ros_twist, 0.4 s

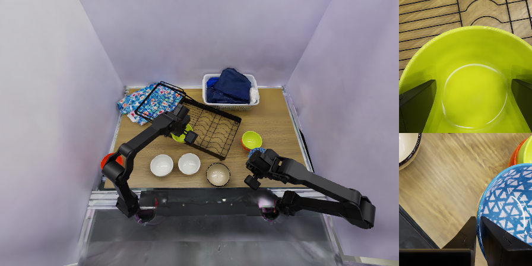R 158 -221 143, 43 13 -89, 73 -63 26, 2. L 351 125 142, 35 -21 -91, -58 -82 -3, 71. Camera -122 50 957, 50 -1 -87, -1 -100 1

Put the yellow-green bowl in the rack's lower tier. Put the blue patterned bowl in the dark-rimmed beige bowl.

right_twist: {linear: {x: -0.094, y: 0.248, z: 0.013}, angular: {x: 0.00, y: 0.00, z: 1.00}}
right_gripper: {position: 0.000}
left_twist: {linear: {x: 0.141, y: -0.114, z: -0.082}, angular: {x: -0.02, y: 0.03, z: -0.01}}
left_gripper: {position: 0.086}
